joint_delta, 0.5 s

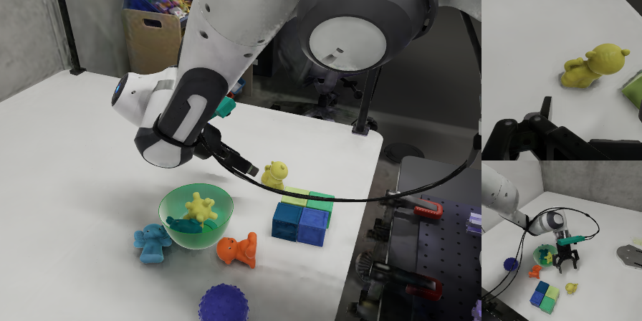R joints 20 64 -30 -86 -4 110 -57, 529 -175 80, -55 -48 -68, -78 59 21, 88. Camera 259 519 640, 31 -75 -59, -93 -38 0

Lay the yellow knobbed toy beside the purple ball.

R538320544276466724364501
